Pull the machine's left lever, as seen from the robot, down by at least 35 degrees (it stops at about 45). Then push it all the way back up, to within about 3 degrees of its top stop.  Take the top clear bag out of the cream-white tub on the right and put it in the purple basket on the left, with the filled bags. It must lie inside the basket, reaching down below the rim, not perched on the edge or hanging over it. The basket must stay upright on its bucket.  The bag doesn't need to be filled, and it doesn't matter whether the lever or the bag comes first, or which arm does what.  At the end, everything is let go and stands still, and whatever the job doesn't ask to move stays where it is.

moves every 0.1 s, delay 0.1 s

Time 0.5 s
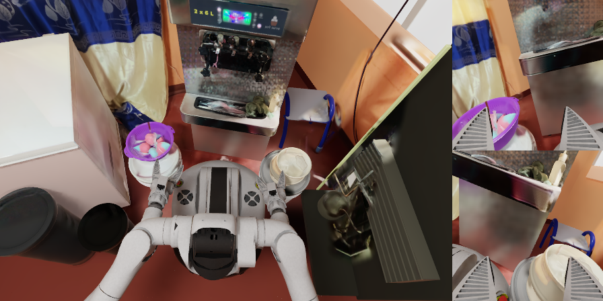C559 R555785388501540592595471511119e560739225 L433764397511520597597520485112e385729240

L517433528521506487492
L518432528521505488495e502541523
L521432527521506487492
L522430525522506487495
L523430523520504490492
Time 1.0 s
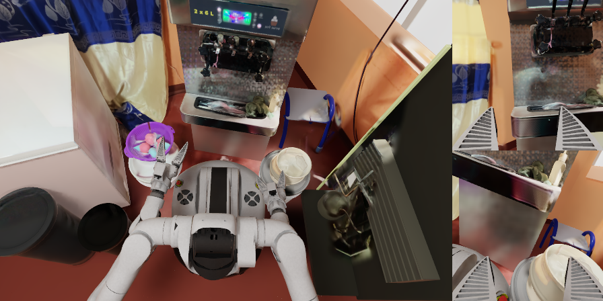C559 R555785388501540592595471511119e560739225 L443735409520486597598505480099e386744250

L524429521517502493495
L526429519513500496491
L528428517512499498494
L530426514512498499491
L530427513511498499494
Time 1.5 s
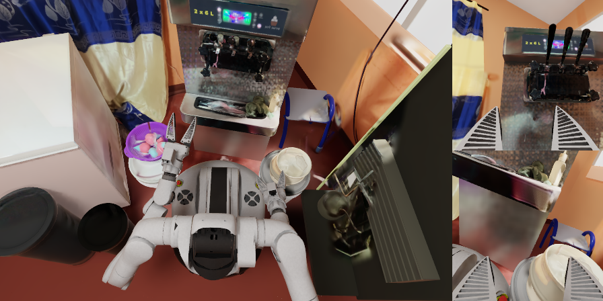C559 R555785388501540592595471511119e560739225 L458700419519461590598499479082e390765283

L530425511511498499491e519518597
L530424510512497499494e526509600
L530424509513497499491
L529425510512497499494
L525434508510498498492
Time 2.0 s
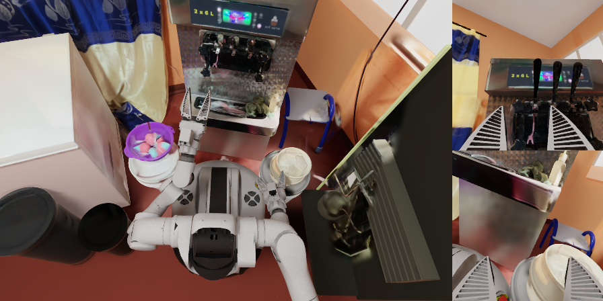C559 R555785388501540592595471511119e560739225 L474671425516447584598500481068e401771322

L522441507509498498495
L515459505506498499500
L509473503504499499500
L504487501
L501495500
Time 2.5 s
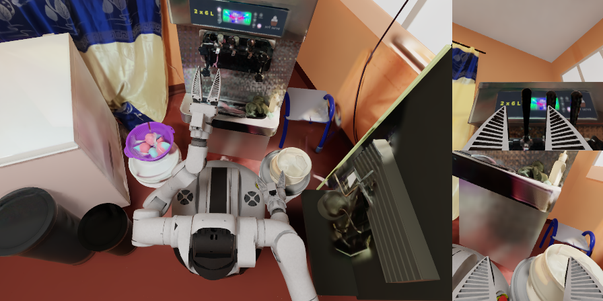C559 R555785388501540592595471511119e560739225 L483650427513438578599499483061e414764346

hold
hold
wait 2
L500498504
L501496507
L502489515
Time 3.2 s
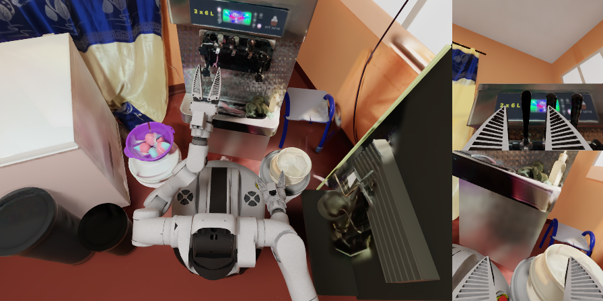C559 R555785388501540592595471511119e560739225 L483649428512438578599499484061e416763348

L503483522
L506477528
L507474532
L506475529
L505478524
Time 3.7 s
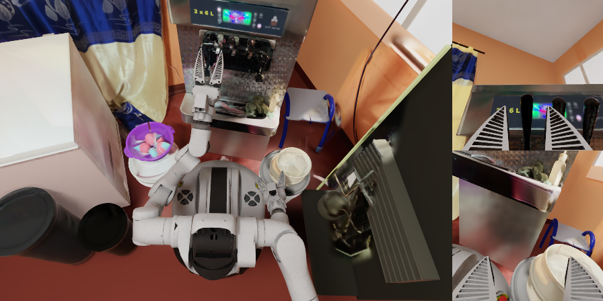C559 R555785388501540592595471511119e560739225 L485639443512439578599499485061e421755357

L504480519
L503481518
L503485513
L503489509
L502494504500500500460
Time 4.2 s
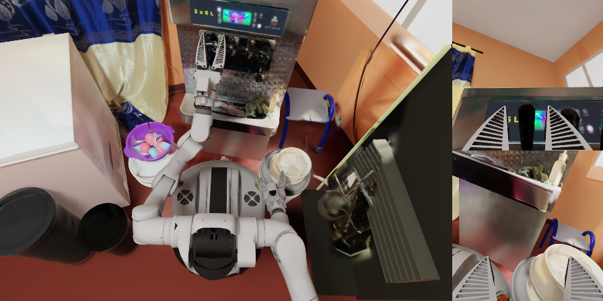C559 R555785388501540592595471511119e560739225 L486633450512438578599500485061e423749363

L500497501500500500460
L500499500500500500480
L501500500500501500492
L501500500500501500492
L501500500500501500492
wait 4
L500505495
L499510491
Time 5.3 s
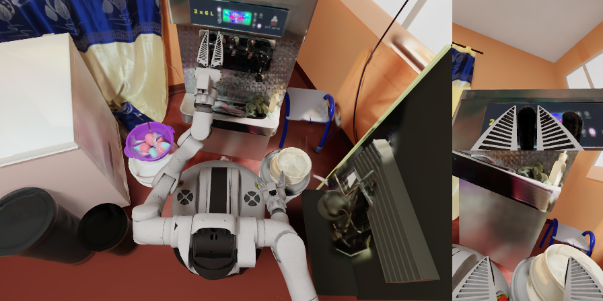C559 R555785388501540592595471511119e560739225 L486632451512438578599499485029e423748363

L498519485
L498526481
L498532481
L498535483
L499525489
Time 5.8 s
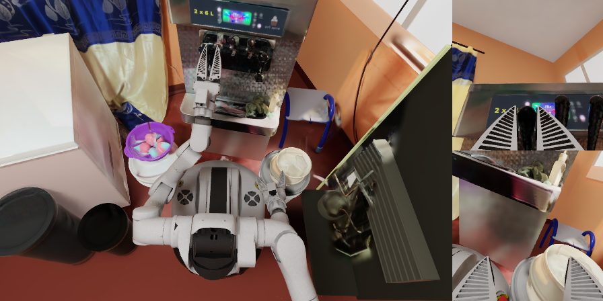C559 R555785388501540592595471511119e560739225 L485644443512438578599499485029e419757355

L500526493
L500531493
L500530495
L501524497
L501514499
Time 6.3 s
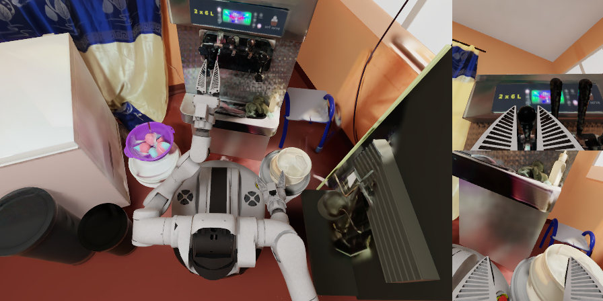C559 R555785388501540592595471511119e560739225 L484654440512438577599499484029e415763347

L501507500
L502498501
L502492501
L502481504
L503473506
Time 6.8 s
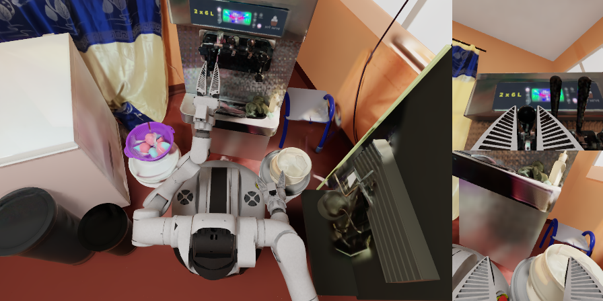C559 R555785388501540592595471511119e560739225 L484654440512438578599499485029e415763348

L503468510
L504466513
L504468516
L504470518
L504476516
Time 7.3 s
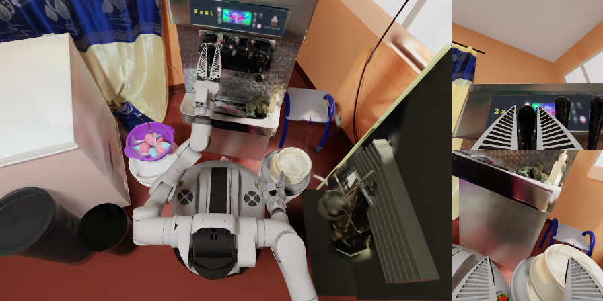C559 R555785388501540592595471511119e560739225 L485637446512438578599499484029e421754359

L503482514
L503489509
L502494505e506497504
L501497502500500500522
L501499501500500500522
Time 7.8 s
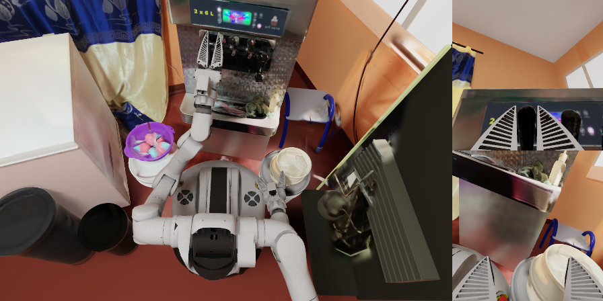C559 R555785388501540592595471511119e560739225 L486632450512438578599499484035e424749363

L500500500500500500515
hold
hold
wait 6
R505501503499500501500 L499504496
R509503505498499501500 L499507491
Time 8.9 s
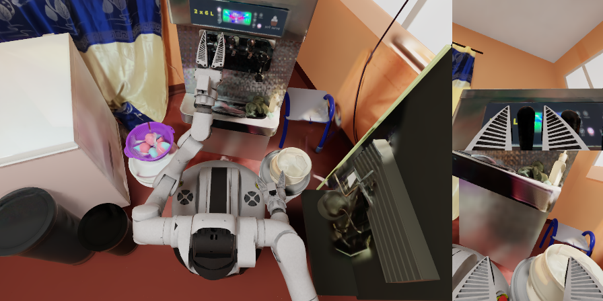C559 R556785388501541591595472512119e561742227 L486632450512438578599499484050e424750362

R521505512495499502500 L497518479
R530508518493498503500 L494526470
R541508526491498504500 L477532468499498500500
R548510531490497505500 L461535468498497500500
R551508536490497506500 L446531477498495500500
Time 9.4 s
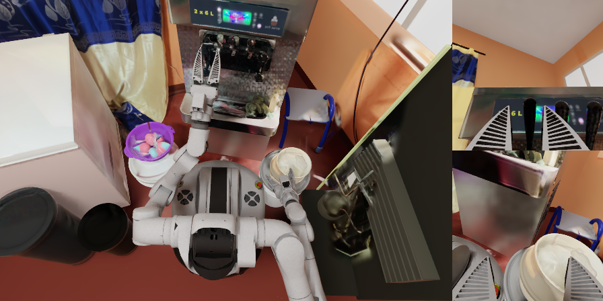C559 R572791396494554584596481519119e570756244 L477643435510438578599499487050e417759351

R552508537489496506500 L442527485498495501500
R552507536489496505500 L442524488498495501500
R553507535489496504500 L442523487498495500500
R546505530491497504500e549474549 L442523488498495500500
R540503526492498503500e539471539 L442523488498495500500
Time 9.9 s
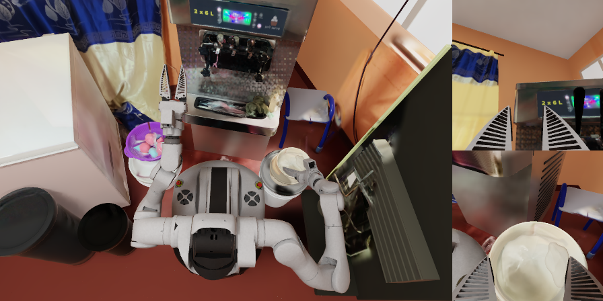C559 R594797409483568572596495527119e593762273 L448652430502439579600499497050e403769330

R527502518495498501500 L444523488497496500500
R516500512497498501500 L444523488497496500500
R506500506 L451520490498496500500
R501499503 L458518492498497500500
R497500501 L471513495
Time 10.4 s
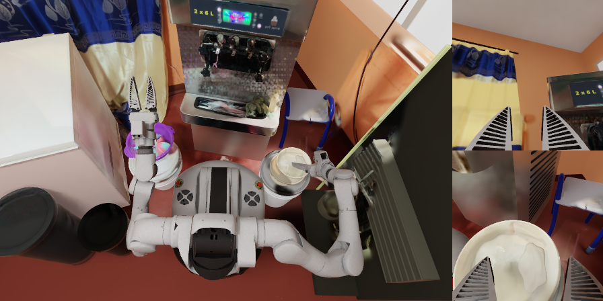C559 R605799415480572566596500529119e603754284 L416661423495442581600501507050e397774303

R497500500 L482510498499499499500
R498500500 L492505499
R498500500 L497502500
hold
hold
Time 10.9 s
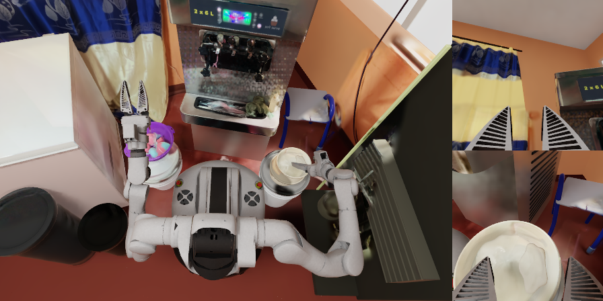C559 R605799415479572566595500530119e603754284 L412664423494443582600500508050e398774296

hold
R499502503500500500488
R498504505500500500488
R500504508500501500475
R500505510500501499481
R501507509500501499481
R501508507501500500491
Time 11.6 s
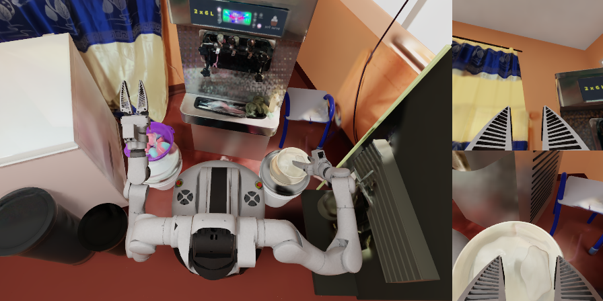C559 R603802418479572566595501530082e603755286 L412664423494442582600500508050e398774296

R502512504501500500495
R503517502
R502514500
R501509499
R499508499
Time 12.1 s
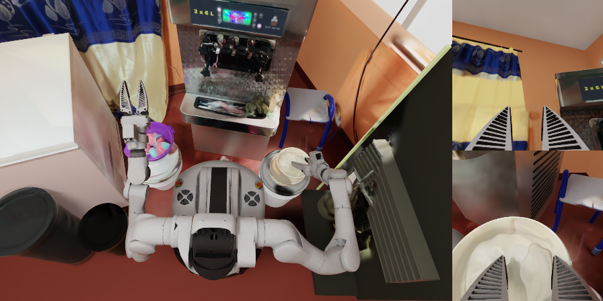C559 R602807420478572566595501530074e602756286 L412664423494442582600500507050e398774296

R498510498
R500506498500501499460
R502503499500501499460
R503502499499501499460
R504502498499501500460
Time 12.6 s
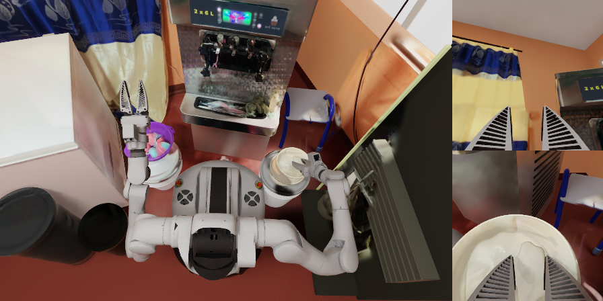C559 R601809419479572566595500530049e601757285 L412664423494442582600500507050e398774296

R503502499500500500460
R502501500500500500460
R502501499
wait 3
R500493499501500500490
R499486498503499501490
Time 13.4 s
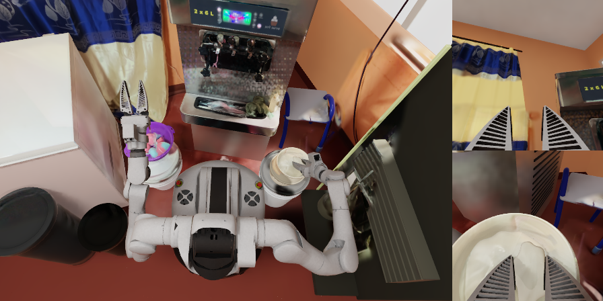C559 R602809419479572567595500530049e600758284 L412664423494442582600500507050e398774296

R493469496508498503490
R489456495512497504490
R465458493511494505490
R444465492509492505490
R430478494506491503490
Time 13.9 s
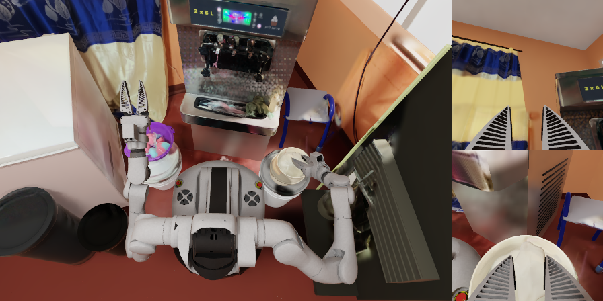C559 R593793417472560574593500535049e598759278 L412664423494442582600500507050e398774296

R427490496504492502490
R423497496502491502490
R425494498503492502490
R425493498503492502490
R425493498503492502490
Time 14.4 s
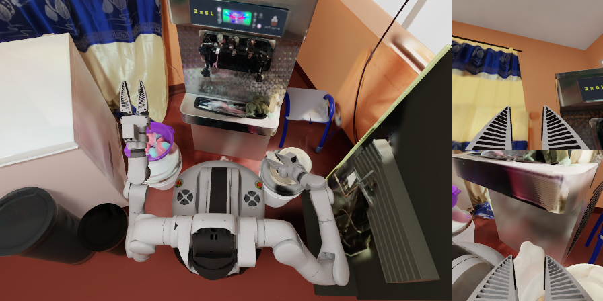C559 R552789415458555572587501550049e591765277 L412664423494442582600500507050e398774296

R426493499504492502490
R426492500504492502490
R426492502503492501490
R427491505502492500490
R428489509502493500490
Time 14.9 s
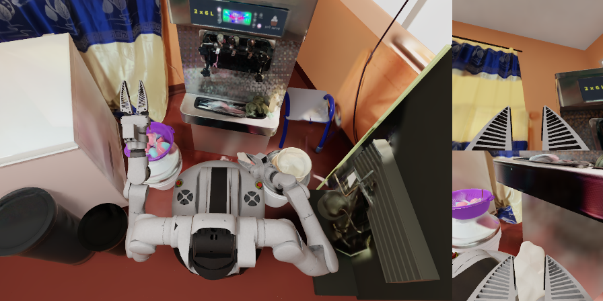C559 R518790414448553567579501561048e585771286 L412664423494442582600500507050e398774296

R428488513501493499490
R427487515501493499490e471511565
R429486518501493499490e467506564
R430488518501494498490
R428487517501494499490
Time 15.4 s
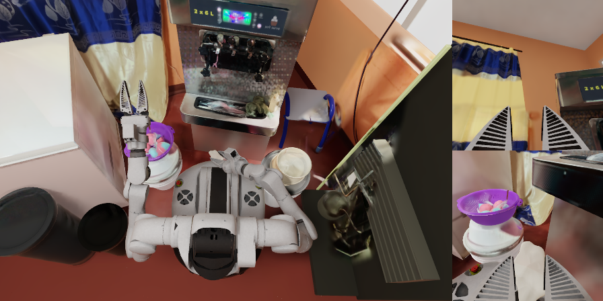C559 R477791418441556558570501571048e569776315 L412664423494442582600500507050e398774296

R425487516501493500490e456493551
R426489515500493499490e459486549
R427488516500493499490
R425488515500493499490
R424489514500493499490
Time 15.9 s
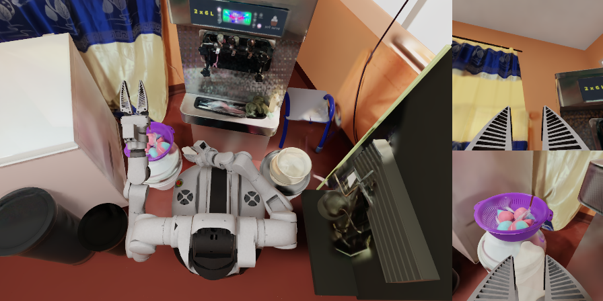C559 R444790423436560549561500579048e549772335 L412664423494442582600500507050e398774296

R423488513500493500490
R423491514500493500490e461464536
R425494515500493499490e460459533
R435498520500495499490
R439502519500495499490
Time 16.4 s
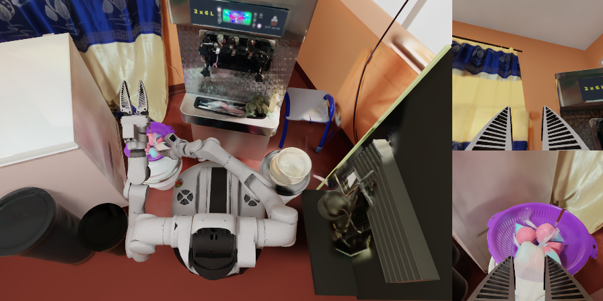C559 R408792429433563540552501586048e528757351 L412664423494442582600500507050e398774296

R449507516500496499490
R456507516501497500490
R468505511501497500490
R477501507
R487497504
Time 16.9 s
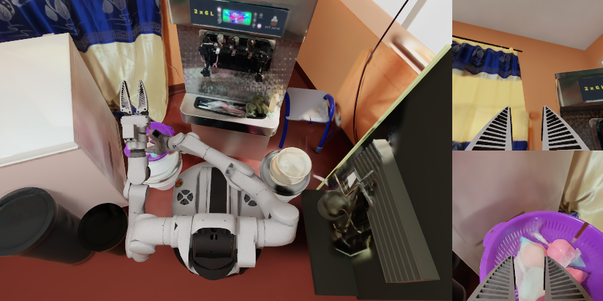C559 R387799437432565535547501588048e509742354 L412664423494442582600500507050e398774296

R493496501
R497496500
R498497500
R498497500
R498498500
R499498501
hold
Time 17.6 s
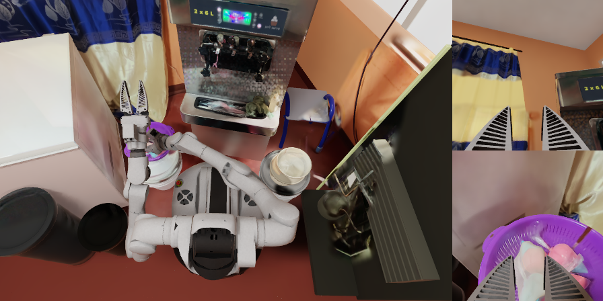C559 R386798437432564535546500589048e507739353 L412664423494442582600500507050e398774296

hold
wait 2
R500504500
R501509500
R502518501
R503526501
